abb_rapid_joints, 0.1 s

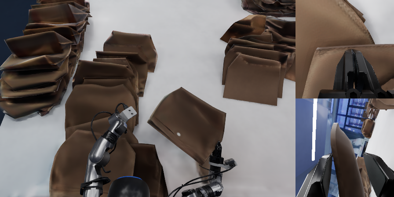R joints -27 -22 -75 40 57 51 51, 299 -383 155, 92 -13 37, 35 -18 -92, 43. L joints -94 25 -59 49 -16 67 -47, 409 79 121, 32 -13 -94, -75 -63 -17, 0. Camera 48 -31 1028, 49 -1 -87, 2 -100 2
T_ROB_R: MoveAbsJ [-27.3,-22.3,-75.1,40.3,56.6,51.4,51.2], vmax, fine, tool0;
T_ROB_R: g_MoveTo 42.7;
T_ROB_L: MoveAbsJ [-93.9,24.7,-59.1,48.9,-16.1,66.9,-46.6], vmax, fine, tool0;
T_ROB_L: g_MoveTo 0.0;

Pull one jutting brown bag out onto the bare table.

T_ROB_R: MoveAbsJ [-27.1,-22.1,-75.5,39.8,57.0,51.4,50.5], vmax, fine, tool0;
T_ROB_R: g_MoveTo 13.6;
